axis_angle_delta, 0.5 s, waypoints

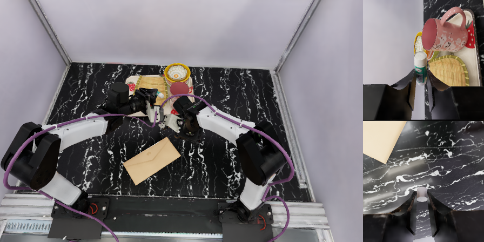R 272 -111 56, 12 14 -98, 96 -25 8, 18. L 413 53 181, 58 -76 -30, -45 0 -89, 19. Camera -128 -50 870, 52 -1 -86, 3 -100 2

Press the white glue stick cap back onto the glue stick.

right position: 1.7 4.0 4.8; rotation: 0.51 0.04 -0.86 65.2; gripper: 0.0
left position: 0.0 0.0 0.0; gripper: 0.0
